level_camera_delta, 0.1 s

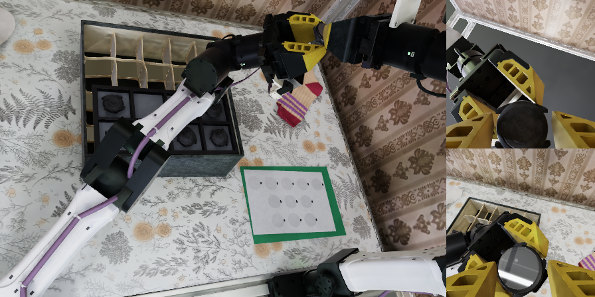R 310 304 405, -43 59 68, 86 4 51, 37. L 301 338 414, 67 -72 -18, 23 -3 97, 40. Camera 723, 33 82 46, 93 -38 0

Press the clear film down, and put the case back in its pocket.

R499499503501501501501 L501502501499500501487
